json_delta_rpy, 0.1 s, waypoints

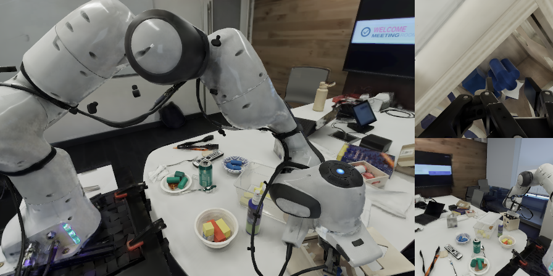R 590 -396 89, 25 -5 -97, 88 44 20, 42. Camera 136 -516 652, 45 77 -46, 86 -51 -2

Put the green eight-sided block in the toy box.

{"arm": {"position": {"x": -5.7, "y": 3.9, "z": 21.4}, "rotation": {"roll": 0.1, "pitch": -0.1, "yaw": 0.1}, "grip": 0.47}}
